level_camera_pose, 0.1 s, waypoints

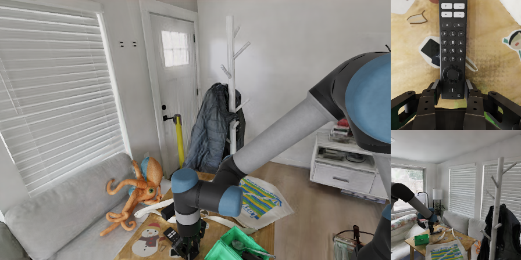R -50 599 435, 0 100 0, 70 0 72, 34. Camera 624, -2 36 93, 100 6 0
R488650359500600500570500572034

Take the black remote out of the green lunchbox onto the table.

R488650359500600500570500572005
